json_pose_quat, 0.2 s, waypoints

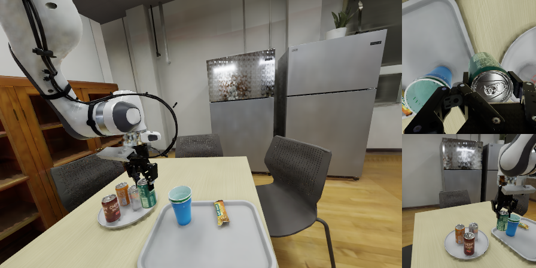R 492 73 180, -3 -2 -100, 14 99 -2, 58. Camera 87 -302 482, 92 30 -24, 29 -95 -10
{"arm": {"position": [0.492, 0.073, 0.180], "rotation": [0.013, -0.069, -0.997, 0.009], "gripper": 0.058}}

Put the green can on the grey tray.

{"arm": {"position": [0.458, 0.038, 0.180], "rotation": [0.012, -0.065, -0.998, 0.003], "gripper": 0.019}}
